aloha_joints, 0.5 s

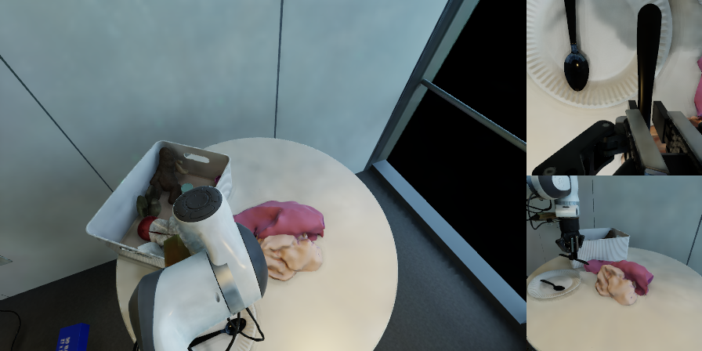R joints 1 -35 0 -148 -2 114 101, 359 2 134, -2 0 -100, 99 -16 -2, 20. Camera 159 3 768, 56 -28 -78, -44 -90 0
[0.019, -0.603, -0.001, -2.591, -0.032, 1.981, 1.756, 0.22]

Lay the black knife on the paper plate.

[0.108, -0.611, 0.100, -2.800, 0.043, 2.199, 1.817, 0.01]
